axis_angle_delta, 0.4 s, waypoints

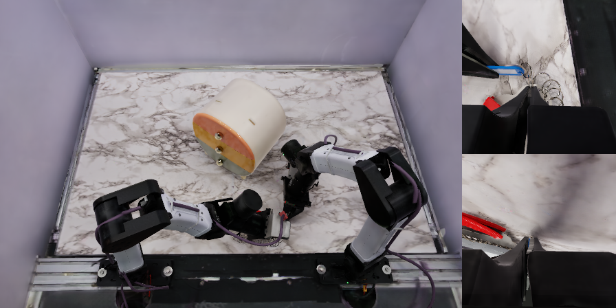R 157 -127 15, -25 29 -92, -17 -95 -25, 4. L 102 -91 32, -7 -85 -53, -98 15 -12, 3. Camera -164 38 965, 49 0 -87, -1 -100 0

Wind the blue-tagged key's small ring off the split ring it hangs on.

right position: 0.2 0.2 0.0; rotation: -0.97 0.19 0.13 2.7; gripper: 0.0
left position: -0.2 -0.4 -0.8; rotation: -0.67 0.63 -0.40 1.3; gripper: 0.0
